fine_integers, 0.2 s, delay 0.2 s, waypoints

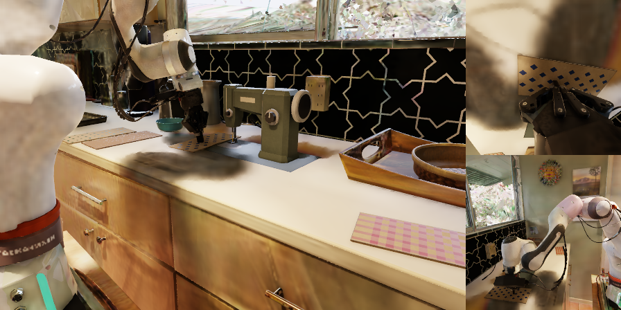R 579 302 19, 13 -14 -98, 94 34 7, 0. Camera -74 -563 293, 65 70 -29, 73 -68 0
57873,30239,1902,17046,24172,-606,14

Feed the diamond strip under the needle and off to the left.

53350,30069,302,17372,24917,-432,0
